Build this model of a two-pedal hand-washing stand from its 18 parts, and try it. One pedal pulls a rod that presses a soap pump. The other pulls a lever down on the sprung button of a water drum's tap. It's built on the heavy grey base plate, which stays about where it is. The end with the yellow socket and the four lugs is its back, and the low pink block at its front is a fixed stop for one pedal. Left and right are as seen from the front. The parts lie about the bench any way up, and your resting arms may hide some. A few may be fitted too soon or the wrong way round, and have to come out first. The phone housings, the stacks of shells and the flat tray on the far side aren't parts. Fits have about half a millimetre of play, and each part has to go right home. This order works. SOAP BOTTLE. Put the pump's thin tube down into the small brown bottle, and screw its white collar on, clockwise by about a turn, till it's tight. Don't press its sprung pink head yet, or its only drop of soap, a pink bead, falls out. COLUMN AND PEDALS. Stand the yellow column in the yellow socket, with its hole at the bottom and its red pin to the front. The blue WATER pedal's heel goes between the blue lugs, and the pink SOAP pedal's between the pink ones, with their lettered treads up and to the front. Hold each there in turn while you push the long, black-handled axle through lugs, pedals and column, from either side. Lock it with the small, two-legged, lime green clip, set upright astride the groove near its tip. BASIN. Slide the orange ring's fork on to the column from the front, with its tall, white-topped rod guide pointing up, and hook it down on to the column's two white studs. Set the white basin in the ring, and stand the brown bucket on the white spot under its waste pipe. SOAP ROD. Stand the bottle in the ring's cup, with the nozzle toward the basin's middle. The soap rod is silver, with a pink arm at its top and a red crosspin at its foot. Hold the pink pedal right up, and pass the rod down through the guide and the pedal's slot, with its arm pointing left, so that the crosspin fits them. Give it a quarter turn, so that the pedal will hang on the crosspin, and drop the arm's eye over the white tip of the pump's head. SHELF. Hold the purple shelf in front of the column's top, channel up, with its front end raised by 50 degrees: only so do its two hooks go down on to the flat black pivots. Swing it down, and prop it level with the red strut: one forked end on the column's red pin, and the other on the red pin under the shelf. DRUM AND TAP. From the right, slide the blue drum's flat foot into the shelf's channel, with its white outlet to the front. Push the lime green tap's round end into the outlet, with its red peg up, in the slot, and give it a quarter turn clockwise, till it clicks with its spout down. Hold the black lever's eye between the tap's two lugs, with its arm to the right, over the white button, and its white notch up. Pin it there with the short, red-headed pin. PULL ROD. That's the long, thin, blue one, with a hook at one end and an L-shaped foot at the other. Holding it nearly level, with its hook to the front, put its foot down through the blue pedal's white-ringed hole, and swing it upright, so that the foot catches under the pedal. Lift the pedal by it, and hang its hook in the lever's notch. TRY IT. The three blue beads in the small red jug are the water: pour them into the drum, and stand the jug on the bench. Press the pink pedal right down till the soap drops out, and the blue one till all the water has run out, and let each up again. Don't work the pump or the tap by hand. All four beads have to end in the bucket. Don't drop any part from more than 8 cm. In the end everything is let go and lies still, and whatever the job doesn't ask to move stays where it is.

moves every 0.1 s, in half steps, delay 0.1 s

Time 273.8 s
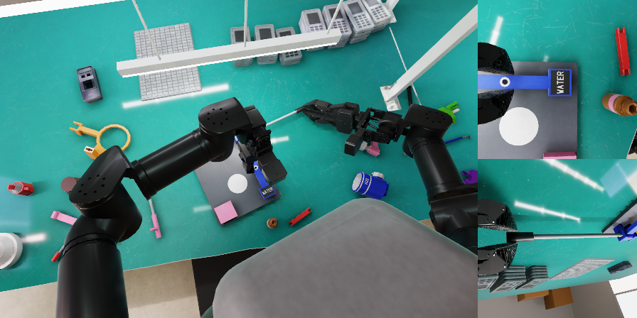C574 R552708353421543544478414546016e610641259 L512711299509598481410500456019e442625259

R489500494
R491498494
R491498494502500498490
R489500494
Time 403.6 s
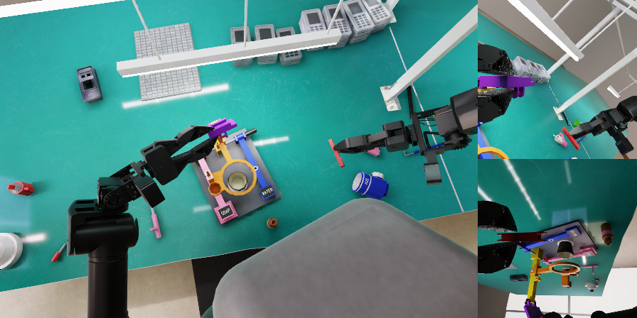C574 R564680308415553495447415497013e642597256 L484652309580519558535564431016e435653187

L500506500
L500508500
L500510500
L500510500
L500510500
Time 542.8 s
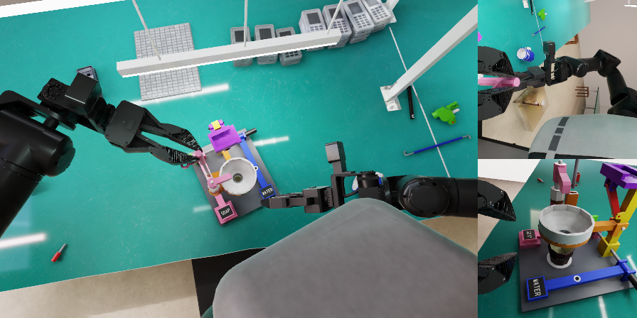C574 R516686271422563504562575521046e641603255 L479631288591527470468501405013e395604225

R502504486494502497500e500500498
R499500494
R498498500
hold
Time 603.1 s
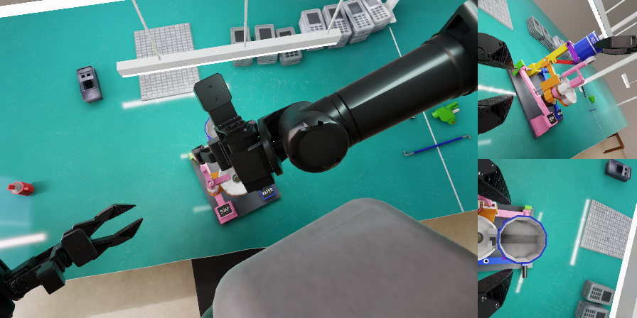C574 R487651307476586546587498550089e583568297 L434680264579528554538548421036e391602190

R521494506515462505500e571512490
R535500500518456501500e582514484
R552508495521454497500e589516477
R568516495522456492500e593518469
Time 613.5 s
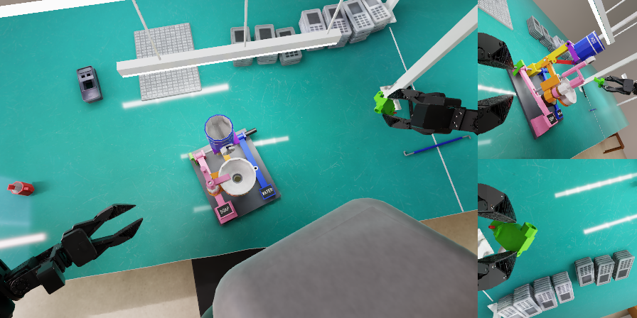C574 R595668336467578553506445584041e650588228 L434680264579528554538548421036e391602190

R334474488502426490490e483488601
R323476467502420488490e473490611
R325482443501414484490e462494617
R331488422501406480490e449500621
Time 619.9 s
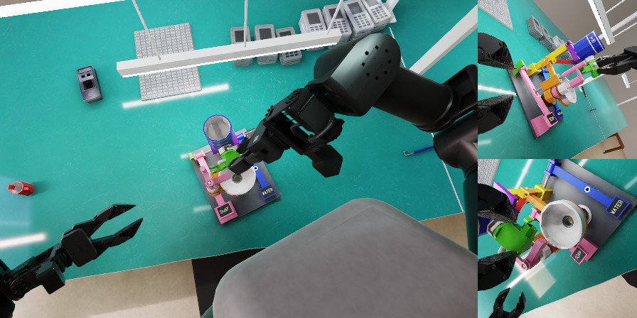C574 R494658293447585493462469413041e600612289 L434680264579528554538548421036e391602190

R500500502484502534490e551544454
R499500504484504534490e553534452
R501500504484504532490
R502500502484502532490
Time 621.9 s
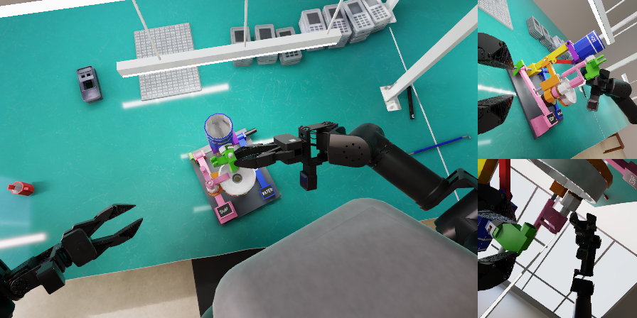C574 R493658293405484473529422445041e613640256 L434680264579528554538548421036e391602190

R500500500500500500525
R500498500500500500525
R500498500500500500522
R500498500500500500509
hold
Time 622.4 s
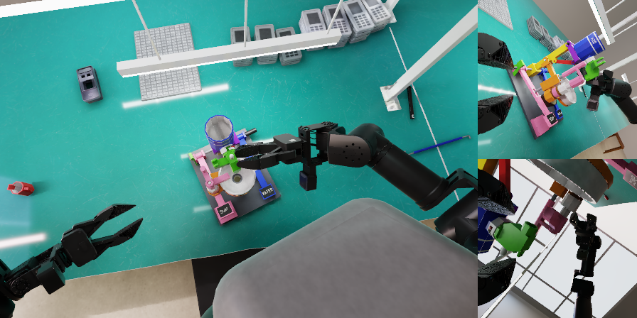C574 R493658293405484473529422445063e613640256 L434680264579528554538548421036e391602190

hold
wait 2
R519504505e508496499
R551510513e523486498
R560516518e525484498
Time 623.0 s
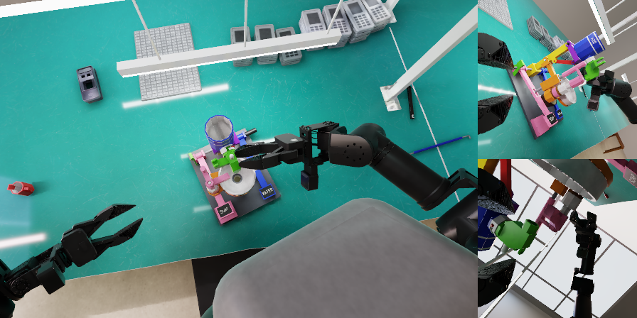C574 R496658293405483473530422445064e614640256 L434680264579528554538548421036e391602190

R532514514e513492498
R507506505
hold
hold
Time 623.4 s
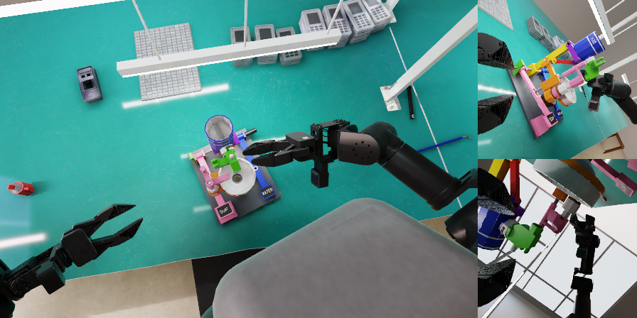C574 R502660295405484473529422445064e617638255 L434680264579528554538548421036e391602190

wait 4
R499498506500504502500e501502494
R500490526495518507500e506508479
R507484554485538514500e512514455
R526488582477556516500e520516432
R561506608467570513500e525516415
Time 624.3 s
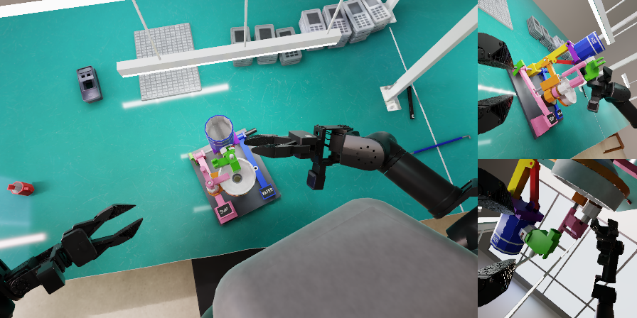C574 R503657305403476494523420445064e618640249 L434680264579528554538548421036e391602190

R606532626458582509500e529508402
R654566630450588506500e530500396
R697608607441588500500e530490396
R726636576436586495500e530480400
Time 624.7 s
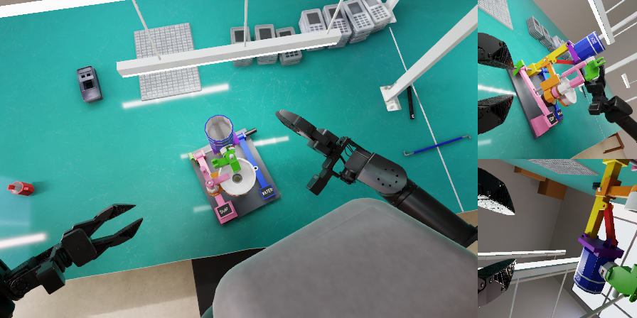C574 R528666332421480558499406466064e624641231 L434680264579528554538548421036e391602190

R726646531438576493500e528474409
R706636493444562494500e523472427
R663608473456546496500e518474444
R598564474474526498500e510482467
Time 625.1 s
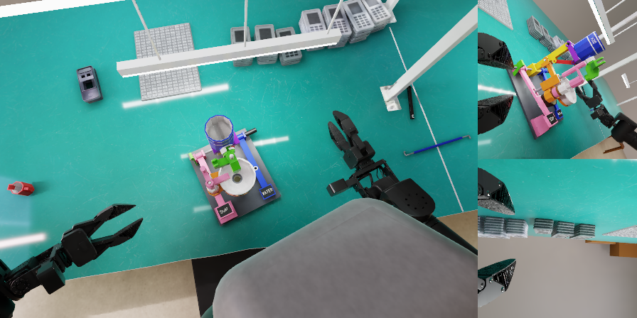C574 R572695339462516591489401512064e628637214 L434680264579528554538548421036e391602190

R535522488490510498500e504492487
R504500499
R496496501
R496498499
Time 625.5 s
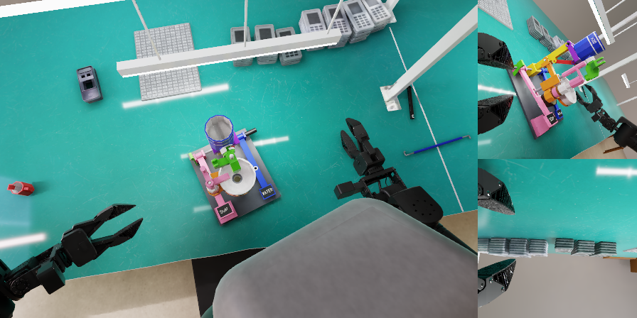C574 R581700336470523592489403521064e629635211 L434680264579528554538548421036e391602190

R496498499
hold
hold
R520494516500506502500e498502502
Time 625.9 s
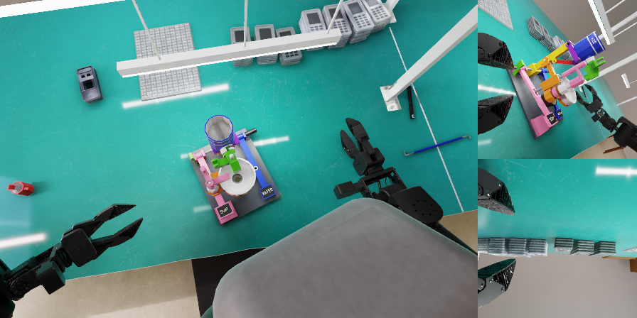C574 R581700336469523592489403521064e629635211 L434680264579528554538548421036e391602190

R577478558499528504500e489512506
R659454604498556510500e475526514
R725436618494578523500e464538522
R766440593489590541500e454544529
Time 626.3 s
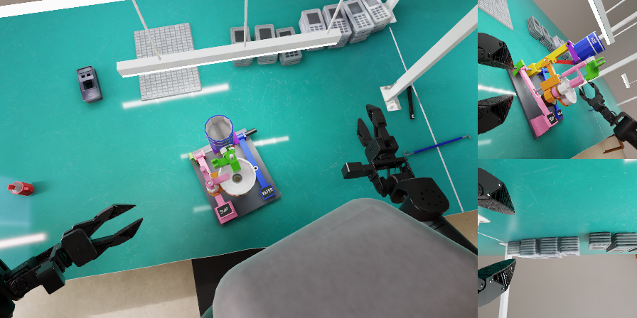C574 R603696349494526596502404526064e626639212 L434680264579528554538548421036e391602190

R767462542486594560500e447546536
R729500491484592578500e443546539
R658534456488580595500e438542542
R574552448492564606500e438538542
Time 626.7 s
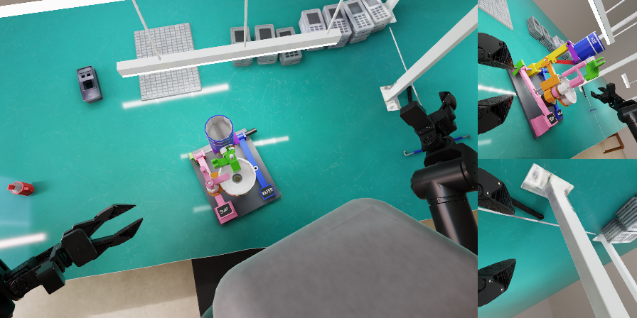C574 R651695353535550579562424520064e616647219 L434680264579528554538548421036e391602190

R506552452498548607500e440532540
R462532473506534594500e449524536
R452516486507522574500e459516527
R466502496507512544500e475510518
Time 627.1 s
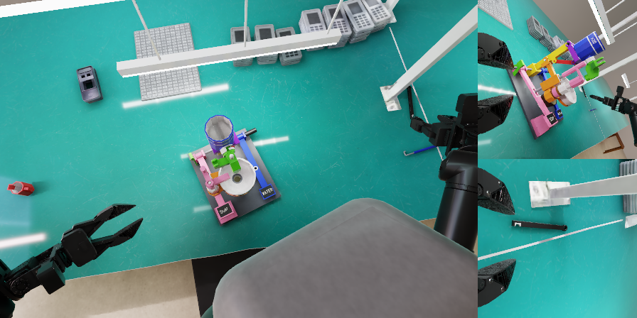C574 R650705344513571569599486496064e605653226 L434680264579528554538548421036e391602190

R490498500505506517500e489504506
hold
hold
hold
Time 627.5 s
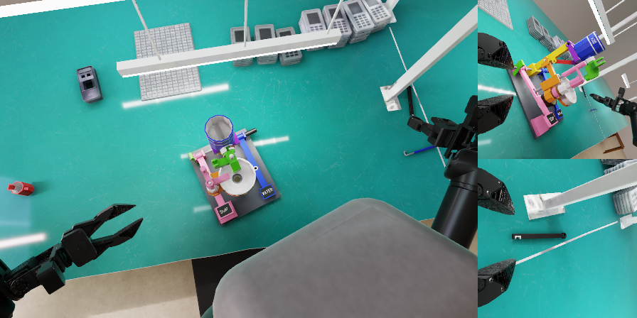C574 R647705344506570571600499492064e602654228 L434680264579528554538548421036e391602190

hold
hold
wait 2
R500508510500500500470
R501516518500500502470
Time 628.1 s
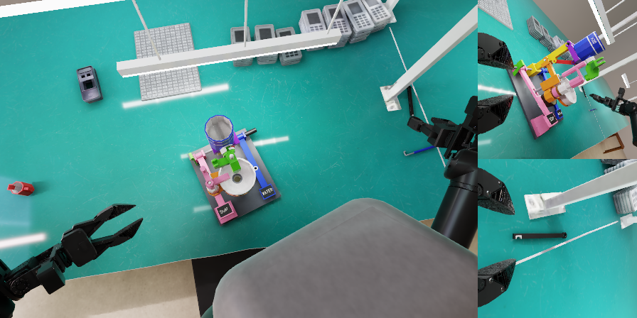C574 R647706344506570571600500492061e602654228 L434680264579528554538548421036e391602190

R500514514498500502477
R502512514500500500492
R501518518
R500518514e515494507
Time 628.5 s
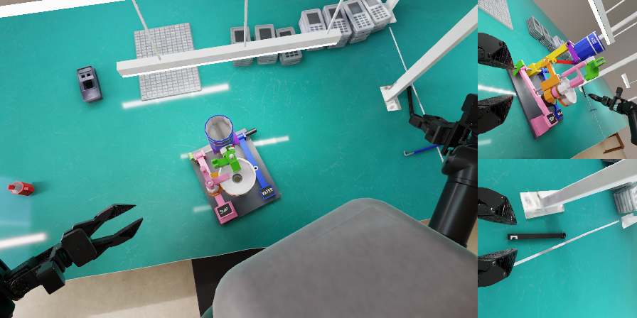C574 R647709348505570571600501492035e603654231 L434680264579528554538548421036e391602190

R499514516e519492509
R504516515
R499522516
R501516518
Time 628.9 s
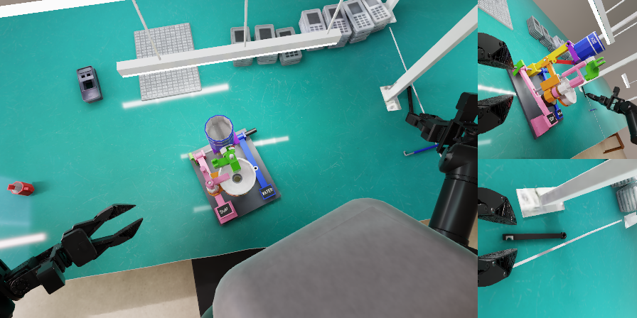C574 R647713351505570571600501492035e604653233 L434680264579528554538548421036e391602190

R504512515
R502512513
R501508508498498500466
R501502504498498500466
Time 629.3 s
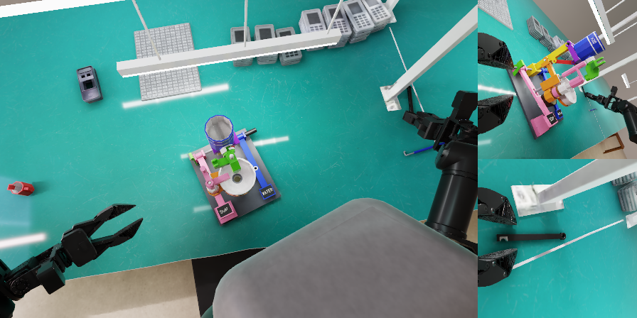C574 R647715354505570571600501492030e604652236 L434680264579528554538548421036e391602190

R502500500500500500476
R500502498500500500492
R500502498500500500492
R500500498500500500492
R500488498
R500478498
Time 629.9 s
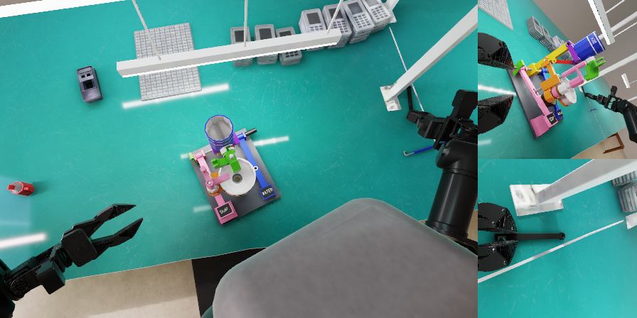C574 R647715354504571571600501493009e605652236 L434680264579528554538548421036e391602190

R502468502
R504466503
R504466503
R502466500
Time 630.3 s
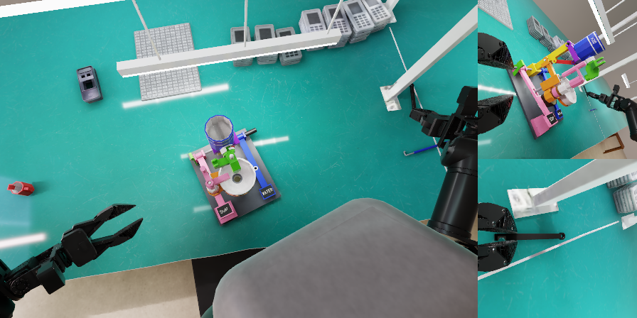C574 R647710354504571570600501493009e606652236 L434680264579528554538548421036e391602190

R502478500
R504490503
hold
hold
